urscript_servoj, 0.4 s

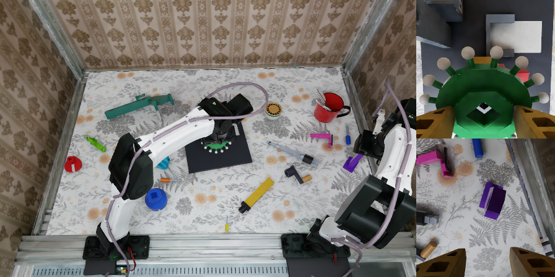R joints -38 80 70 -64 -5 -14, 245 -463 165, 25 -9 -96, -36 -93 0, 34. L joints -54 120 108 -67 -19 -59, 326 -9 133, 36 5 -93, 18 -98 2, 46. Camera -161 0 965, 50 2 -87, 0 -100 -2
servoj([-0.6597, 1.4028, 1.2157, -1.1109, -0.0821, -0.2449]) # right
rq_move(161) # right
servoj([-0.9360, 2.0886, 1.8921, -1.1636, -0.3254, -1.0291]) # left
rq_move(129) # left

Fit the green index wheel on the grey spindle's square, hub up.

rq_move(160) # right
servoj([-0.9355, 2.0990, 1.8957, -1.1666, -0.3240, -1.0260]) # left
rq_move(255) # left
